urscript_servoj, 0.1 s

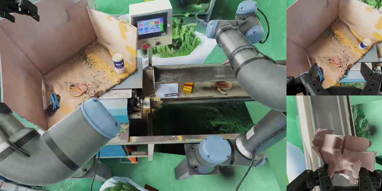R joints -94 -98 -97 -73 75 94, 526 -571 157, 1 -26 -97, -99 15 -5, 47. L joints -46 -66 -78 -105 69 40, 390 396 511, 48 -3 -87, -1 -100 2, 87. Camera -175 -26 860, 53 0 -85, -2 -100 -2
servoj([-1.6467, -1.7026, -1.6939, -1.2822, 1.3069, 1.6358]) # right
rq_move(117) # right
servoj([-0.7942, -1.1559, -1.3560, -1.8390, 1.2117, 0.6977]) # left
rq_move(2) # left

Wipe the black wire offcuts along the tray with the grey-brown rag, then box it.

servoj([-1.5197, -1.6203, -1.7622, -1.3269, 1.3563, 1.8484]) # right
rq_move(223) # right
rq_move(0) # left
